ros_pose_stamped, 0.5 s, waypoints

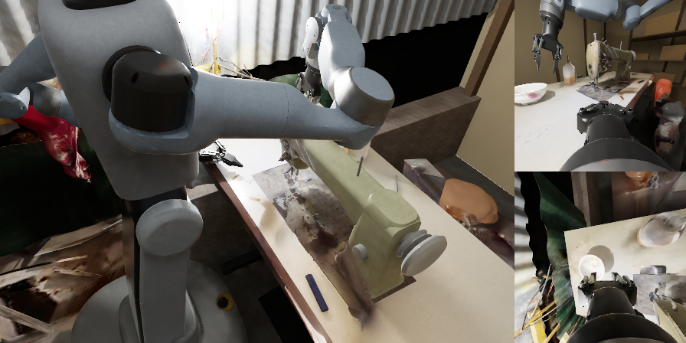R 487 159 108, -5 30 -95, -6 -95 -29, 45. L 251 87 28, 63 -74 -26, -76 -65 0, 0. Camera -67 -675 754, 32 66 -67, 90 -44 0
right_pose: {position: {x: 0.4866, y: 0.1592, z: 0.1081}, orientation: {x: -0.988, y: 0.028, z: 0.029, w: 0.149}}
right_gripper: {position: 0.0454}
left_pose: {position: {x: 0.2508, y: 0.0867, z: 0.0283}, orientation: {x: 0.720, y: -0.332, z: 0.552, w: 0.256}}
left_gripper: {position: 0.0000}

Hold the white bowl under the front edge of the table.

right_pose: {position: {x: 0.4826, y: 0.1684, z: 0.0745}, orientation: {x: -0.988, y: 0.027, z: 0.031, w: 0.150}}
right_gripper: {position: 0.0453}
